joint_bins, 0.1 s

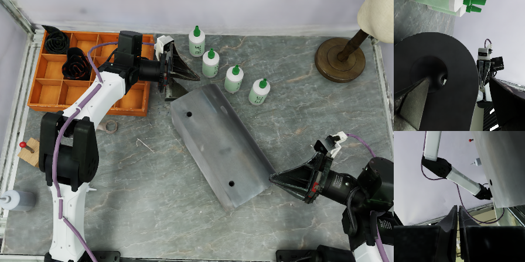R joints -12 49 24 -7 -71 74, 204 -172 224, 45 88 -17, -29 -4 -96, 0. L joints -13 142 110 -15 72 -53, 473 17 121, -1 -98 -22, 16 -22 96, 84. Camera 116 2 866, 29 0 -96, -1 -100 0

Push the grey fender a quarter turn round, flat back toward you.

128 128 128 128 128 128 0 127 128 127 131 127 126 255
